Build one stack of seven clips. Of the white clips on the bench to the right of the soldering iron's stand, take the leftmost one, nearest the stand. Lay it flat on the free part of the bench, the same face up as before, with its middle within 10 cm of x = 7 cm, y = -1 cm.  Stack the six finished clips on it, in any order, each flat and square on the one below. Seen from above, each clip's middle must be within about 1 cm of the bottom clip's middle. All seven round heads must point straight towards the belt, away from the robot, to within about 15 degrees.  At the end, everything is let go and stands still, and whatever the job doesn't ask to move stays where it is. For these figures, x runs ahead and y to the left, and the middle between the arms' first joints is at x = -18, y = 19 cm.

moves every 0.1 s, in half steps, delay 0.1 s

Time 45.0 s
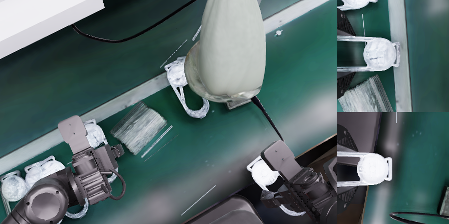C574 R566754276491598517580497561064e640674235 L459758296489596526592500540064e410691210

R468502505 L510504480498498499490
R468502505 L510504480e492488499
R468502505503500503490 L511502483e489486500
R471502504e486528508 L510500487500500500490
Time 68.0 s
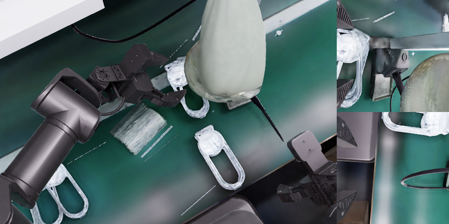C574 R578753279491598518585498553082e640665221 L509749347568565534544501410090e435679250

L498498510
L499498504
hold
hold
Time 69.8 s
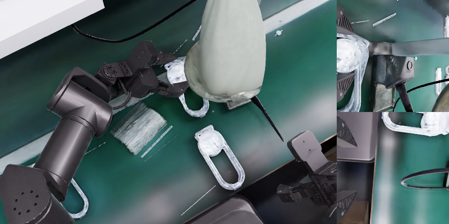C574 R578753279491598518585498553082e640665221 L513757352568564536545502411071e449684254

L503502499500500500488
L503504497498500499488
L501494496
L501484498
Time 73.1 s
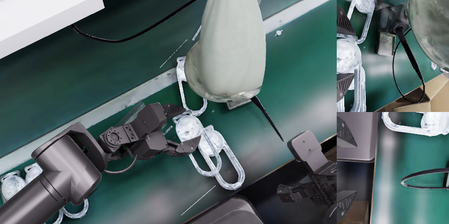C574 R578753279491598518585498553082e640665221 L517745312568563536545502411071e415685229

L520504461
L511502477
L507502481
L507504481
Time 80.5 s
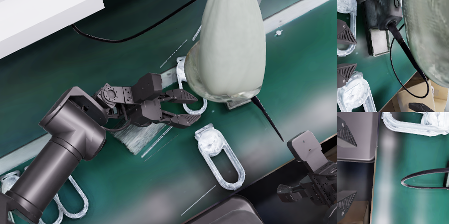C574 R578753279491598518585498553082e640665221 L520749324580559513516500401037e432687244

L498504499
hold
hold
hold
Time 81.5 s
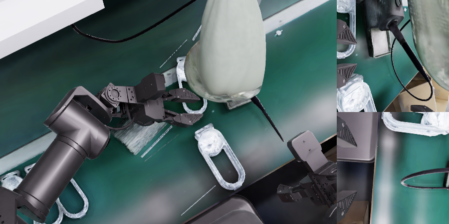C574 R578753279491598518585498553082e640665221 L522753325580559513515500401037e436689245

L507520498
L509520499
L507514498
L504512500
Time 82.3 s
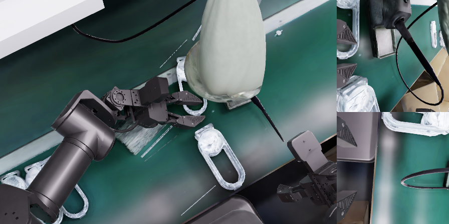C574 R578753279491598518585498553082e640665221 L524759325580559513516500401037e440691246

L503506497500502500463
L501502498500502500463
L503502499500500500474
L501502498500500500486
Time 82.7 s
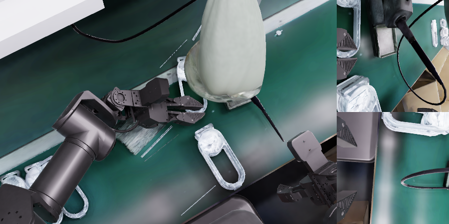C574 R578753279491598518585498553082e640665221 L524759325580559512515501401015e441692246

L501502498500500500486
L500502500500500500486
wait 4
L498496499
L496490499
L496486499
L497482503
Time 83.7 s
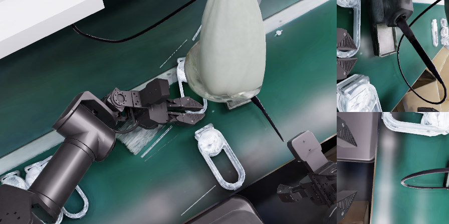C574 R578753279491598518585498553082e640665221 L523759324580559512515500401015e440691245

L499486504
L498490506
L498494506
L498494506
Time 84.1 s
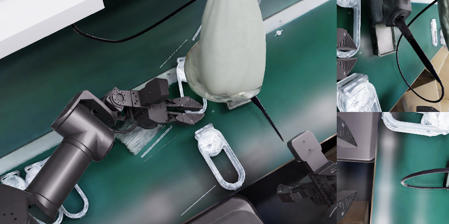C574 R578753279491598518585498553082e640665221 L523758324580559512514500401015e439691245

L500492504
L500492504
L499494504
hold
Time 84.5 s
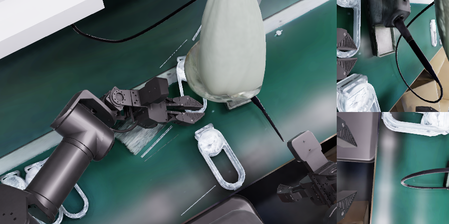C574 R578753279491598518585498553082e640665221 L523757324580559512515501401015e439691245

hold
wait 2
L491482494500496500490
L484466492500494500490
L478456489501494498490
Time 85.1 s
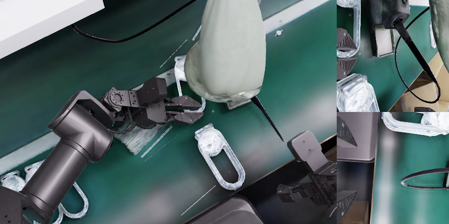C574 R578753279491598518585498553082e640665221 L522755324580559514517500401015e436690244

L481454488501496498490
L480456486500494500490
L484454485500494500490
L495462470500494500490
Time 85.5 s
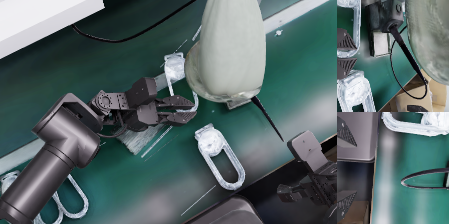C574 R578753279491598518585498553082e640665221 L517746322579558518522500402015e426687239

L503468460502492501490
L519482447500494500490
L529494443501494498490e482520459
L532502440499494497490e487528456
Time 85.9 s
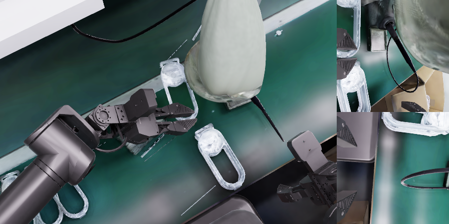C574 R578753279491598518585498553082e640665221 L518741313578558524529501404015e418686231

L530502439498494499490
L532498441500494500490
L532498441501494498490
L530500439498494499490
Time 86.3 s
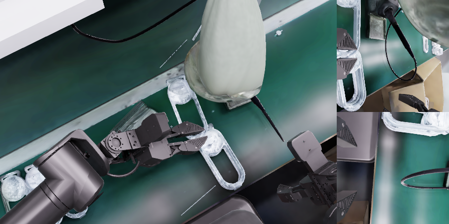C574 R578753279491598518585498553082e640665221 L523741304576558528534501406015e416690225

L529502438498494499490
L530500439498494499490e502526462
L531506437498494499490e505528461
L532500441499494497490
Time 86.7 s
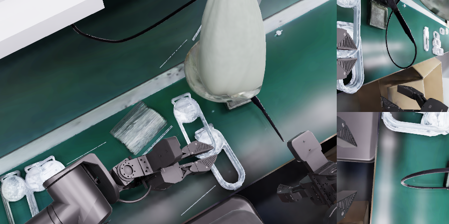C574 R578753279491598518585498553082e640665221 L529741291574558533540501408015e415693217

L527502442498494499490
L520502461
L519502462498498499490
L516502465500494500490
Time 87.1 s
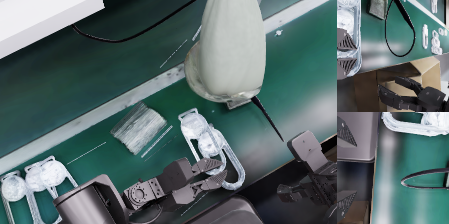C574 R578753279491598518585498553082e640665221 L533741284573558536544501410015e416696213

L521502459
L514504471
L511504478498498499490
L508504480e508514484
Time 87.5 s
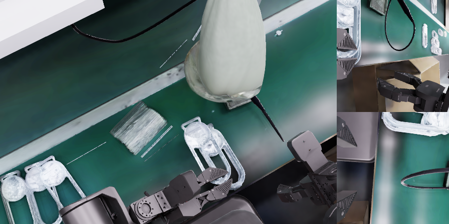C574 R578753279491598518585498553082e640665221 L535741279572558538546501411015e416698210

L511504477
L508502484498498499490
L507500488
L508500484
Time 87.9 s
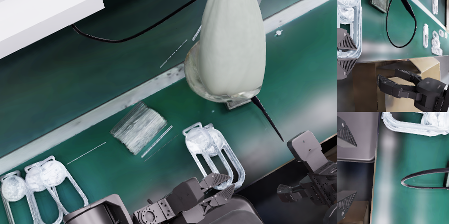C574 R578753279491598518585498553082e640665221 L537741276572558538546500411015e417700208

L508500484500498500490
L505504487
L504504491
L501504496
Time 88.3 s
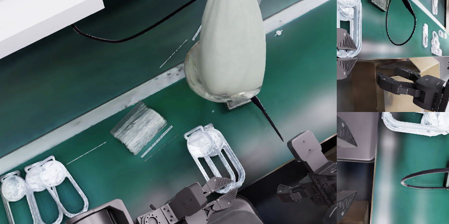C574 R578753279491598518585498553082e640665221 L538741274572558539548500412015e417700207

L501502496
L501502496
L501502496
L501502496
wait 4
L516506508
L531510514
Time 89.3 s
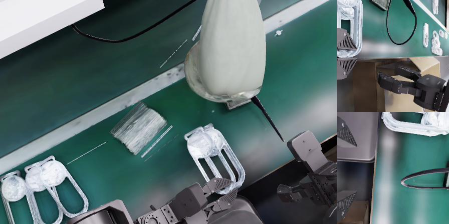C574 R578753279491598518585498553082e640665221 L538741274572558539547500412015e418701207

L524508510
L518510509502502501490
L517512511
L518510509
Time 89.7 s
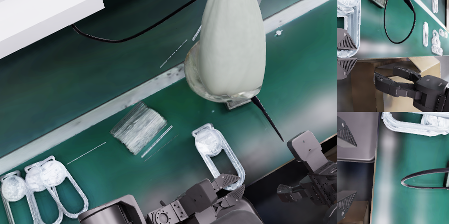C574 R578753279491598518585498553082e640665221 L543743276572558539547501412015e422703211

L510506508
L507508505
L506510502
L504510500
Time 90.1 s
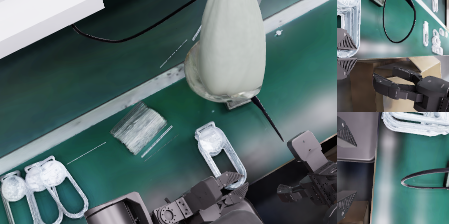C574 R578753279491598518585498553082e640665221 L545745277572558539547501412015e424704212

L504510500
L502512501
L500512500
L500508500
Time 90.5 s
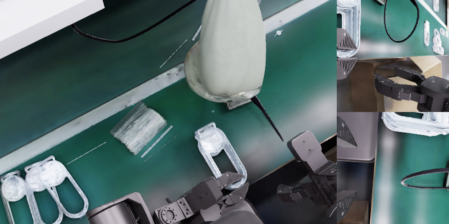C574 R578753279491598518585498553082e640665221 L546747277572558539547501412015e424705212

hold
hold
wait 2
L500500500499500502520
L500500500499500502520
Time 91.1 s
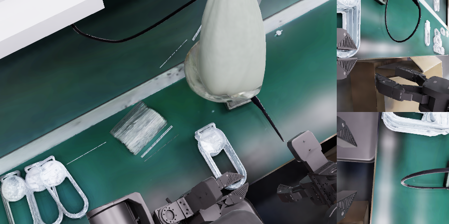C574 R578753279491598518585498553082e640665221 L546748277572558539547501412015e424705212

L499498502500500500517
L499498502500500500507
L499498502
hold
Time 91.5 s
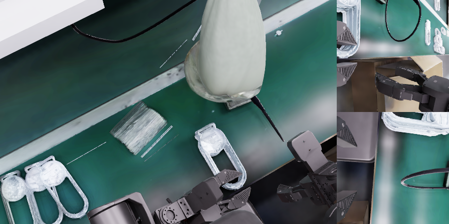C574 R578753279491598518585498553082e640665221 L546748277572558538546501411033e425705212

hold
hold
L496476499
L494450498
L471452504502498501500
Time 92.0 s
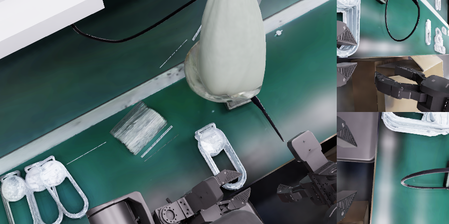C574 R578753279491598518585498553082e640665221 L545745276572559537546500411033e424704212

L450468506501498503500
L435490507498496506508
L432498508500496506508
L429506506497496507509
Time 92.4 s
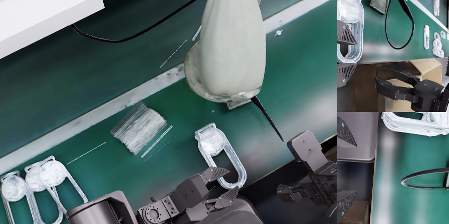C574 R578753279491598518585498553082e640665221 L535739277570560539548501412037e418699210

L431504507498498506506
L432502510500498506507e472478467
L429504511499496508505e476480467
L433504506498496506507
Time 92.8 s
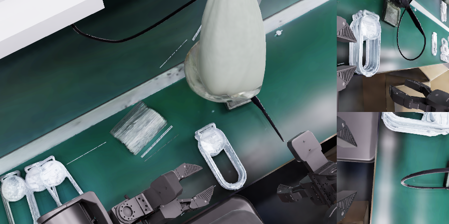C574 R578753279491598518585498553082e640665221 L519740279565565539550502413046e410693203

L431506505498496506505
L430506509498496506507
L430504509498496506505
L427506510497496507507
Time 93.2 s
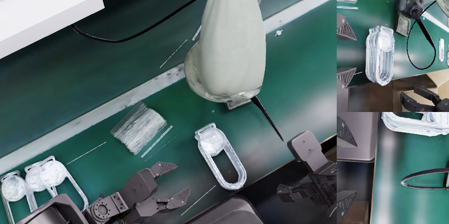C574 R578753279491598518585498553082e640665221 L506742280562568539551502414054e405687197

L430506509499496508505
L429504511500496506507
L428506508498498506506
L427506510497496507508
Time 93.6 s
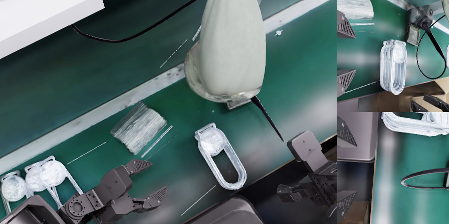C574 R578753279491598518585498553082e640665221 L493743281559571539552503415060e402682193

L428506508497496507506e493484474
L430504509498496506507e494486472
L431508507498496506505
L429508506498496506507
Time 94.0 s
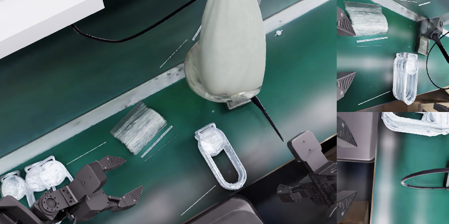C574 R578753279491598518585498553082e640665221 L479743282555574539554504416068e400677188

L428506508498496506505
L425506509499496508507
L428506508499496508505
L429506506498496506507
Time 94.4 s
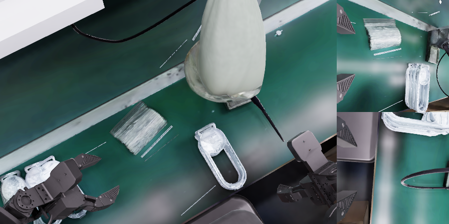C574 R578753279491598518585498553082e640665221 L463745284550578539556506417076e398673184

L428504508498496506505
L426506508497496507507
L428504508497496507505
L455502506
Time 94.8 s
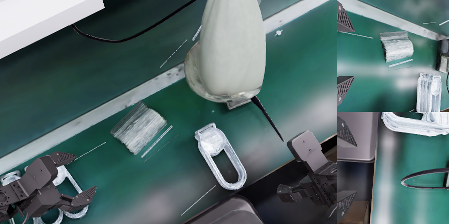C574 R578753279491598518585498553082e640665221 L449746285546580538557506418083e397670183

L462502504501498503506
L461504502499498502505
L454506501496496505500
L471502504
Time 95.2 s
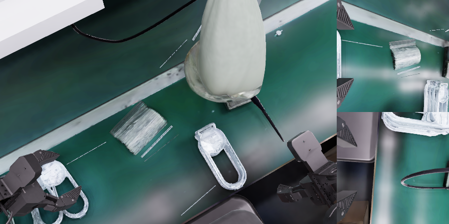C574 R578753279491598518585498553082e640665221 L443746286544581538558507419088e397669182

L477502504e501506496
L478502502e502508494
L483504500499498502500
L485504500
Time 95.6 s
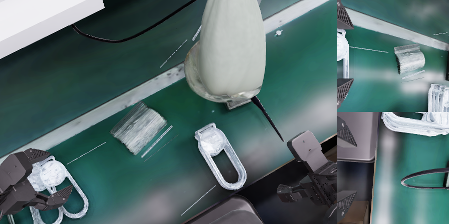C574 R578753279491598518585498553082e640665221 L437747286542582538559507419089e397670182

L487502499
L485502500
L483502500
L485502500
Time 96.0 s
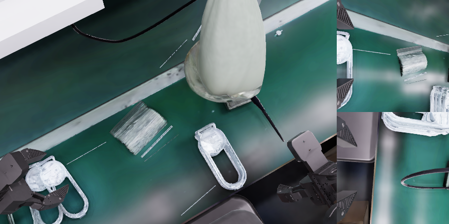C574 R578753279491598518585498553082e640665221 L436747286542582538559507419089e397670182

L491502501
L496500500
hold
hold
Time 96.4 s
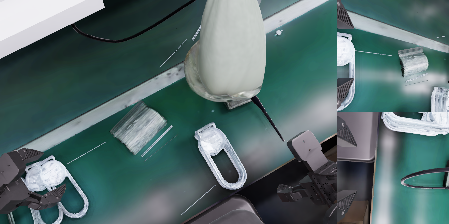C574 R578753279491598518585498553082e640665221 L434747287542583538559507420089e397670182

L491514505499500502500
L485530511
L490540509
L495540502
L499530497
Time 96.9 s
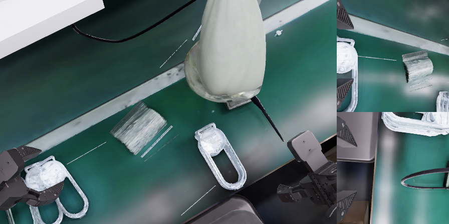C574 R578753279491598518585498553082e640665221 L432752289541583538559508420089e398672184

L501524498
L501524498
L502524494
L502520494
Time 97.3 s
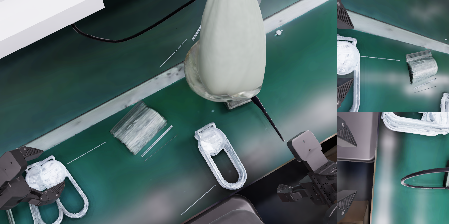C574 R578753279491598518585498553082e640665221 L431757289541583538559508420089e399674185

L501514496
L503510497499500502469
L503506497499500502469
L503504497500500500476
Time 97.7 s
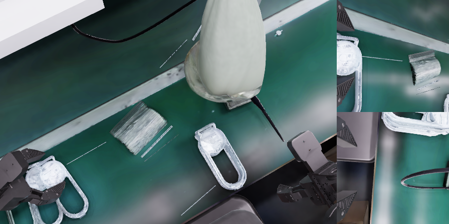C574 R578753279491598518585498553082e640665221 L431758289540583538559509420077e399675185

L501504496500500500487
L501504496498500499487
L501504496498500499487
L501494498
L501486498
